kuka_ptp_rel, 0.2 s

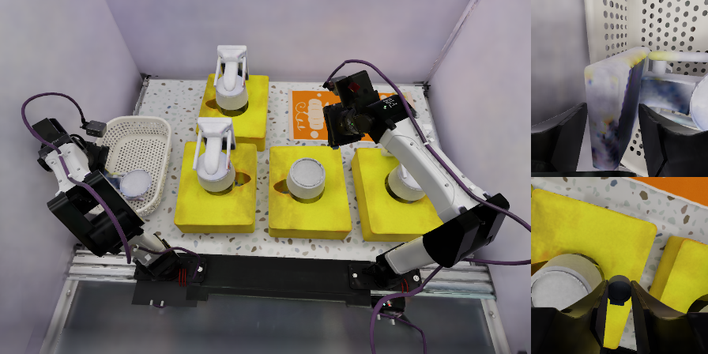R joints 29 85 88 -58 6 8, 314 -143 229, 55 18 -82, 32 -95 1, 25. L joints 46 85 63 -36 6 49, 243 565 119, 43 30 -85, -1 -94 -34, 54. Camera -165 18 893, 47 3 -88, 4 -100 -1

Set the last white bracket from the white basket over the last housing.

R: PTP_REL {A1 4.97, A2 -1.22, A3 -0.66, A4 -1.34, A5 1.82, A6 2.63}
R: GRIP(0.0)
L: PTP_REL {A1 -0.05, A2 0.00, A3 -0.16, A4 0.16, A5 0.14, A6 0.02}
L: GRIP(54.6)
